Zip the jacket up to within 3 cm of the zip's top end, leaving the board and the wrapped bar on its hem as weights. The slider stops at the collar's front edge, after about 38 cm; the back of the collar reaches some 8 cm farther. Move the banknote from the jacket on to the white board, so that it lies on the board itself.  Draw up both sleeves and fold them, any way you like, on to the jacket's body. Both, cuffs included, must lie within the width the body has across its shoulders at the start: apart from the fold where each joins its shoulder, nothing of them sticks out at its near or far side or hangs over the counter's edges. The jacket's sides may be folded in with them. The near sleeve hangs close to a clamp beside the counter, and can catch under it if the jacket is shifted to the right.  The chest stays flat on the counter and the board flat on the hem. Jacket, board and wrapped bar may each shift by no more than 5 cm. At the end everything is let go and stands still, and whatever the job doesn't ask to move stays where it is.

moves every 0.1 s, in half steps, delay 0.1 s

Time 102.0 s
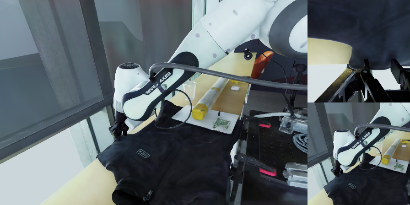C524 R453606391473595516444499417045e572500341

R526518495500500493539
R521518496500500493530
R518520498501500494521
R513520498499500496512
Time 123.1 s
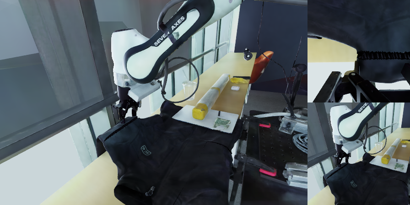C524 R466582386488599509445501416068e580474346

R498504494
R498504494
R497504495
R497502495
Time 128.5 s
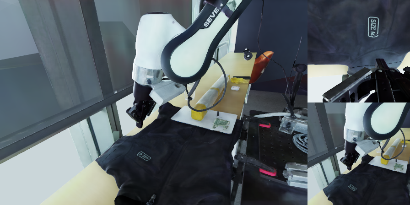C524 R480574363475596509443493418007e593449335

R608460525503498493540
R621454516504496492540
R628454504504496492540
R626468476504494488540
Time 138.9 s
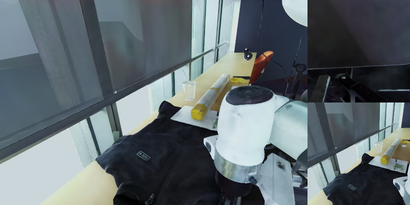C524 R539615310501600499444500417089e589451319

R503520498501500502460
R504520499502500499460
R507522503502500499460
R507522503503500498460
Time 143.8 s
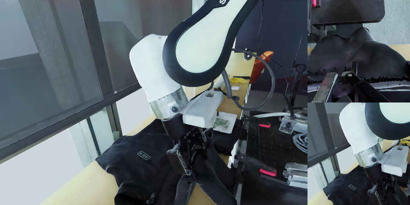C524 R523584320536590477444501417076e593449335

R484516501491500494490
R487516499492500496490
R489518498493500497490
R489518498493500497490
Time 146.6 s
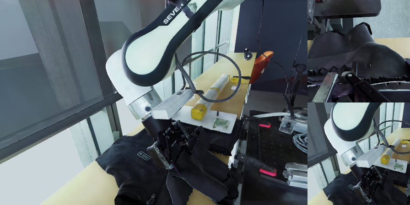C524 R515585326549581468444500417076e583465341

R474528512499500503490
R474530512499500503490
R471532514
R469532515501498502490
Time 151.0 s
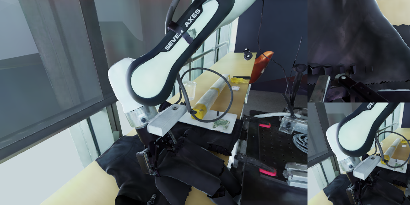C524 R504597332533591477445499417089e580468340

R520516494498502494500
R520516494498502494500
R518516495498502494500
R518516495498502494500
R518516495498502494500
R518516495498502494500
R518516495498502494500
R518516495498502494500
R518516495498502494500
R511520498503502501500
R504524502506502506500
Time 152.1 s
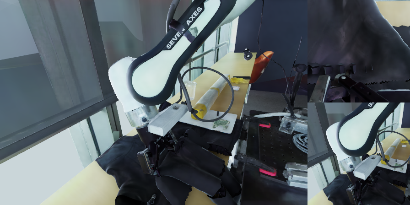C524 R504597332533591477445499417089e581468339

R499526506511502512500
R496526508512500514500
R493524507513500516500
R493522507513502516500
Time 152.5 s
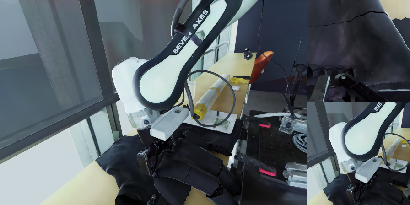C524 R502600333526595481445499417089e581466338

R491522508513502516500
R492520510512502514500
R494518509509502511500
R492516510508502512500
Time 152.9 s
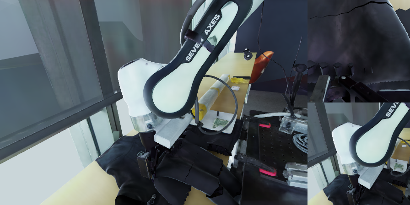C524 R500602334518598488445500416089e582464337

R491516511508502512500
R489516512508504512500
R491510511507504510500
R490506507504504507500
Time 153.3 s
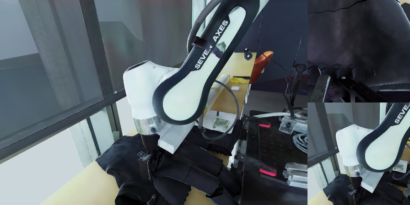C524 R499604335513599492446500416089e582463335

R492506506
R493504504
R493504504
R493504504
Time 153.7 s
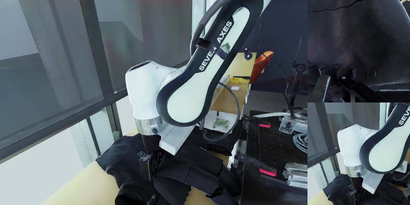C524 R499604336511599493445500416089e582463335

R493504504
R492504503
R494504502
R494504502
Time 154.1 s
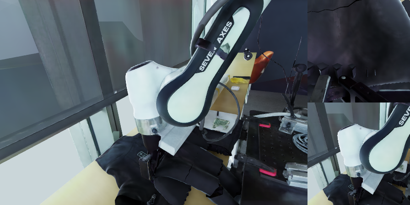C524 R499604336511599493444500417089e582463335

R494504502
R494504502
R496504501
R496504501
R496504501
R496504501
R496504501
R497504499
hold
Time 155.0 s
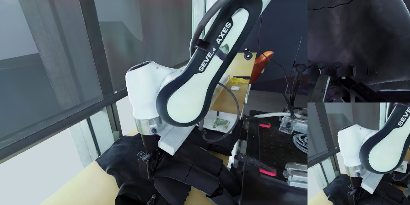C524 R498605336510599493444500417089e582463335

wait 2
R502500496
R502500496
R502500496
R491494504
R479486512
R469474518
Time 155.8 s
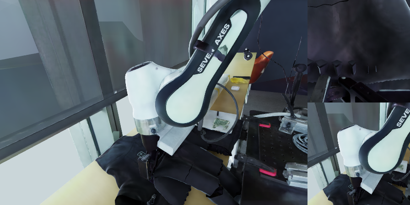C524 R497605337510599493444500417089e582464336

R465462523
R471432522501498502500
R482406519503498505500
R496386515504496507500
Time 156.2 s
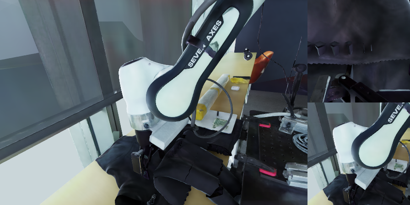C524 R491600339508599493443499418089e582463336

R509370511506496506500
R538372499506496506500
R567382489508498504500
R597406476507498503500
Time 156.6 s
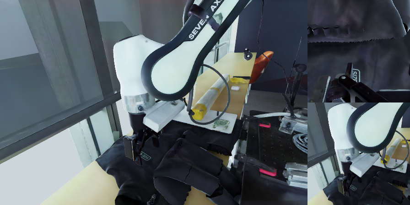C524 R489586340504600495444498417089e587456335

R614426470507500503500
R617440466505500504500
R621450465506502506500
R623454464506502506500
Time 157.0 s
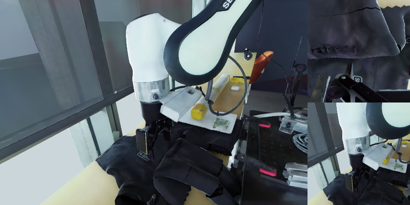C524 R499580335504600496445499416089e594447332

R617456466507502507500
R617468466506502506495
R615478464506502506495
R603484470505504504500
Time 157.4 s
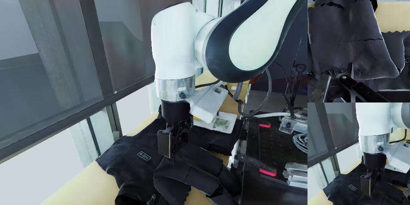C524 R512578329503600498446499416085e602439329

R601498471503504505494
R595504473503504505494
R590508476503504505495
R569500485503504505500
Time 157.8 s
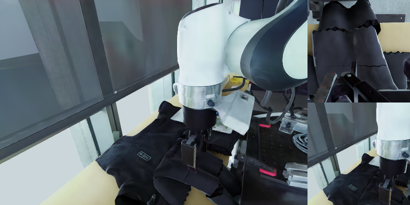C524 R524581323502600498445500416077e607435327

R559494487503504505494
R551490490503502505494
R548490492503502505495
R546490493503502505500
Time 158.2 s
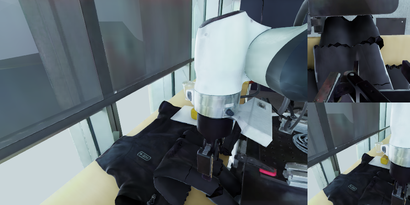C524 R531585320502600498446500416071e609434326

R540488495503504505500
R537486497502504503500
R534486497504504502500
R532484498503504505500
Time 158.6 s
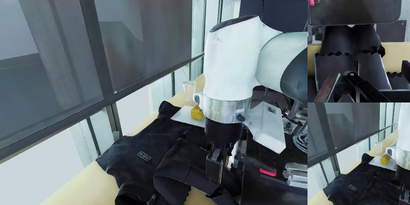C524 R535587319502600498446500416071e609434325

R532484498503504505500
R529484500503504505500
R524480503503504505500
R519478507503502505500
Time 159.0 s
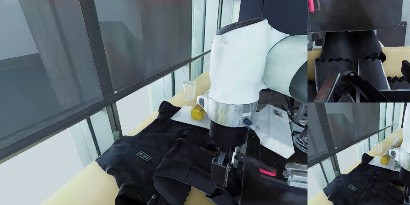C524 R537588317502600498445500416071e609434325

R516476509
R516476509
R516476509
R513478508
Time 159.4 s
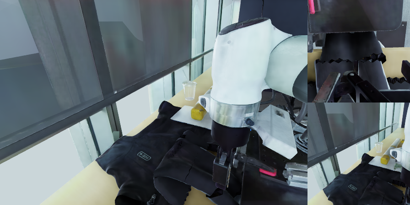C524 R538587317502600498445500416071e611433324

R510480508
R504488507
R501494504
R498502501
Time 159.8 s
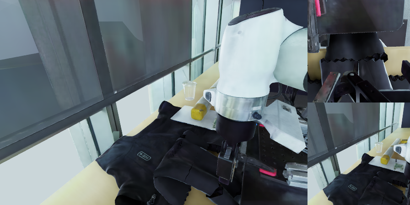C524 R539585318500600500445500417071e614431323

R497506499
R496506498
R496506498
R496506498
R496506498
R496506498
R494506499
R494506499
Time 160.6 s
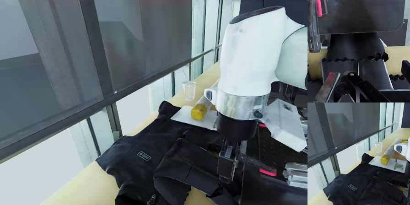C524 R540584318500600500445500417071e614431323

R494504499
R494502499
R494500499
R496500501
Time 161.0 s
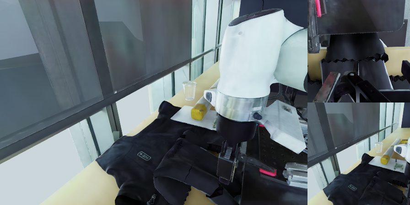C524 R540585318500600500445500417071e613431323

hold
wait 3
R503522498
R507544496
R507564493
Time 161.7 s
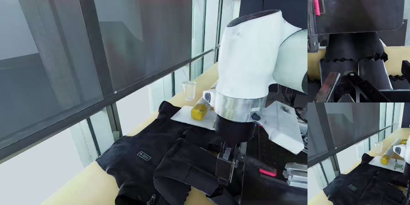C524 R539586318500600499445500417071e612432324

R506578491
R504576492
R501570494
R498558497
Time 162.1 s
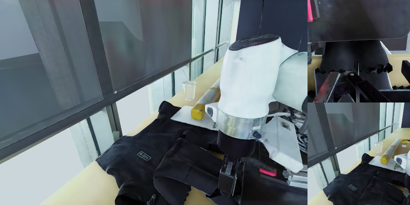C524 R541596317501600499445500417071e605436324

R494546499
R494538499
R494534499
R496530501
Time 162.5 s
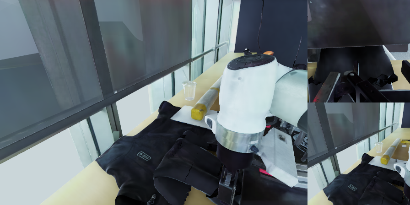C524 R541603316501600499445500417071e599441324

R496528501
R496524501
R496522501
R497522499
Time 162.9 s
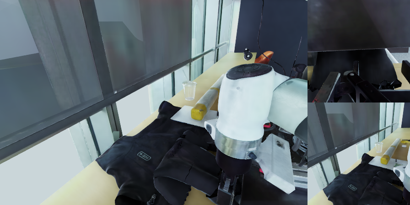C524 R541607316501600499445500417071e595444323

R497520499
R497516499
R497510499500500500460
R497504502501500502460
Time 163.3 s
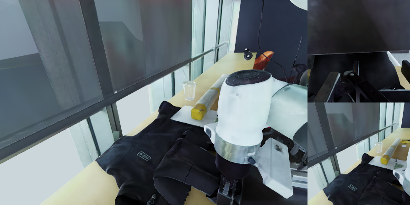C524 R541610316501600499445500417068e594446323

R497502502501500502460
R498500501501500502460
R497500499501500502460
R499500498501502502460
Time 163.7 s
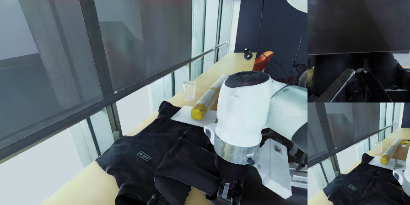C524 R541610317501600500445500417037e593446323

R499500498500502500463
R499500498500502500463
R497500499500502500463
hold
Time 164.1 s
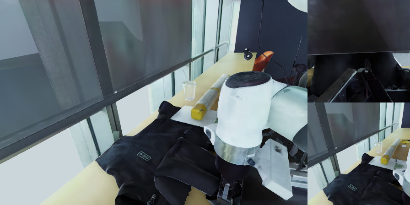C524 R541610316501600500445500417037e593446323

hold
hold
hold
hold
hold
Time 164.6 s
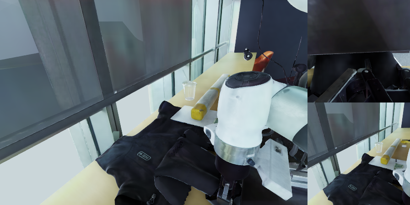C524 R541610316501600500444500417037e593446323

hold
hold
hold
hold
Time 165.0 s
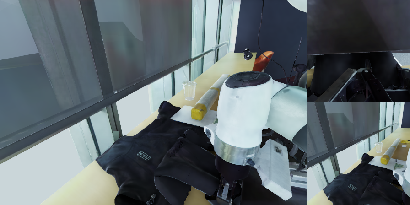C524 R541610316501600500444500417037e593446323

hold
hold
hold
hold
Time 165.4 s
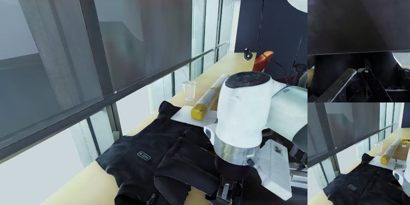C524 R540610316501600500444500417037e593446323

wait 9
R495490503
R490482507
R487474509
R481464511
R477456513
R475450517
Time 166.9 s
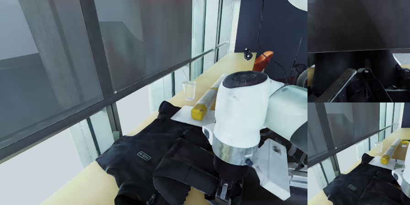C524 R540609316502600500444501417036e593446323

R474446519
R477446520
R480446520
R482446519
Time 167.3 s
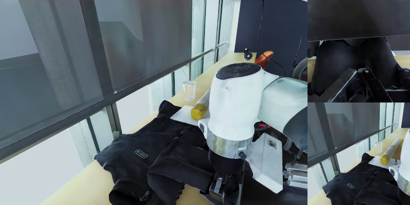C524 R536605317502600500443501418036e595444324

R489454517497494502490
R494464513498494501490
R501474512498494501490
R506480508498494501490
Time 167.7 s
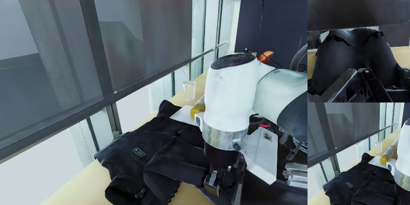C524 R534601319501600500442501419036e598442325

R506480508498492501490
R506480508498494501490
R507482507498494501490
R507484507
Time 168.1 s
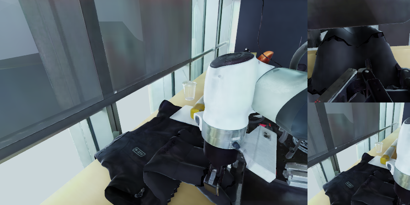C524 R534601319501600500443500418035e598442325

R506488506
R507494503
R506500498
R507504496
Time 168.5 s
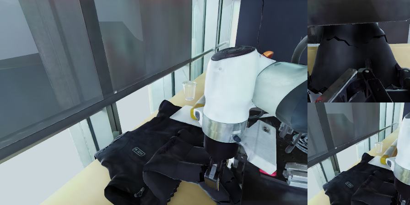C524 R534598321500600500444500417035e600440326

R506506494
R506506494
R504506495
R504506495
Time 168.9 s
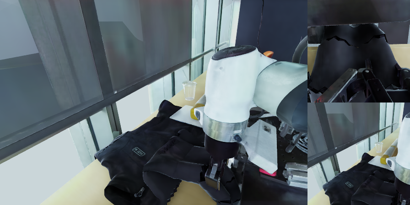C524 R534598320500600500445500417035e600440326

R502506496
R501504497
R498504497
R498504497
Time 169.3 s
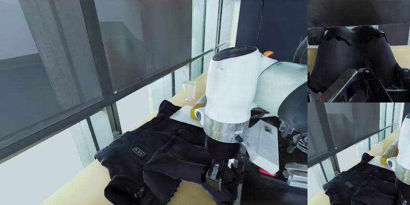C524 R535598320500600500445500417035e600440326

R498504497
R499504498
R499504498
R497504499
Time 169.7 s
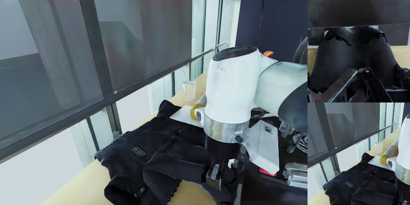C524 R535599320501600500445500417035e600440326

R497502499
R496502498
R496502498
R496502498
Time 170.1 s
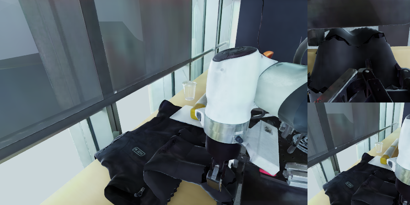C524 R535599320501600499445500417035e600440326

R496500501
hold
hold
hold
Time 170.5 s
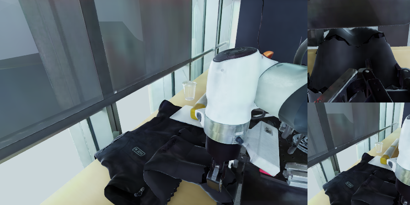C524 R535599320500600499445500417035e600440325

hold
hold
hold
hold
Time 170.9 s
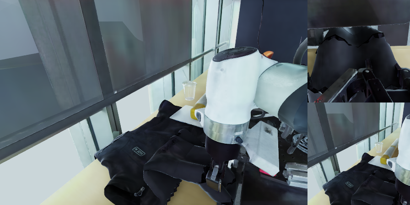C524 R535599320500600499444500417035e600440325

hold
hold
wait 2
R501484502
R499468503
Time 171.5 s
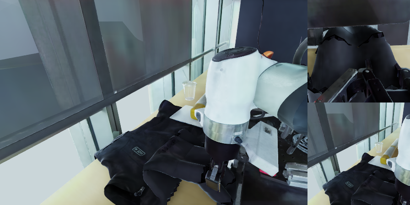C524 R534599320500600499444499417035e600440325

R498454504
R498438504
R497428507
R497424509
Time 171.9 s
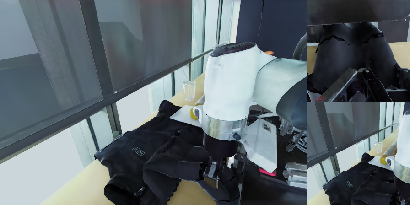C524 R533596320500600500444500417035e602439325

R501426509
R504432509
R509436506
R511438505
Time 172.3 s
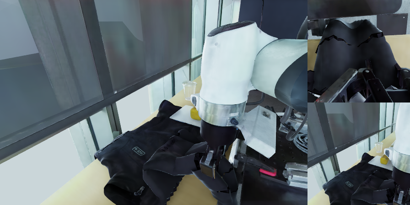C524 R531587321499600500443500418035e607435325

R512440504
R515440504
R515452504
R517466503499494498490
